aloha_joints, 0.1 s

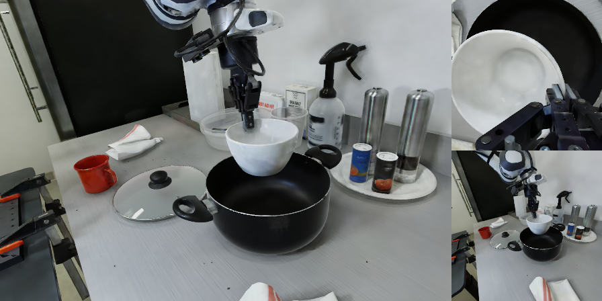R joints -2 29 -22 -105 -5 133 0, 587 -282 198, -8 -21 -98, 31 92 -22, 6. Camera 257 -673 390, 51 74 -43, 79 -60 -10
[-0.037, 0.514, -0.387, -1.828, -0.082, 2.329, 0.005, 0.07]

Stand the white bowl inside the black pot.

[-0.057, 0.537, -0.375, -1.791, -0.057, 2.326, -0.029, 0.00]
